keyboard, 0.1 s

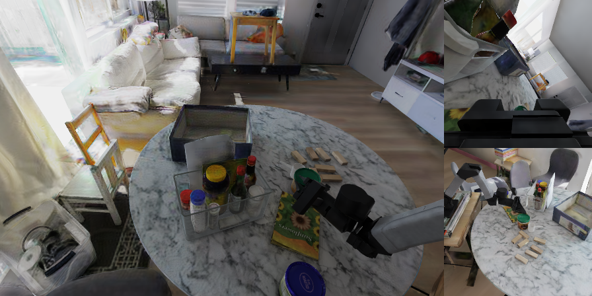R 278 508 482, -47 8 88, 50 -80 34, 20. Camera 587, 3 62 78, 100 -5 0

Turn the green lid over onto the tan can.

> a1 r1 s1 z2
